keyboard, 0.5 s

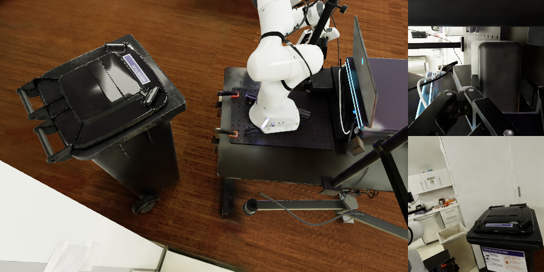R 554 993 874, -14 26 -96, 3 97 26, 53. Camera 1049, 0 89 46, 100 1 0

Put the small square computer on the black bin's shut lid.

> w1 x39
